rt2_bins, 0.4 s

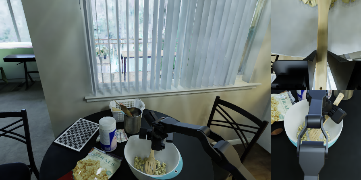R 602 186 165, 61 -15 -78, 35 93 9, 18. Camera -98 517 818, 87 -26 -41, -28 -96 2

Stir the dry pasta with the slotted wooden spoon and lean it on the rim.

0 131 132 128 127 125 135 255
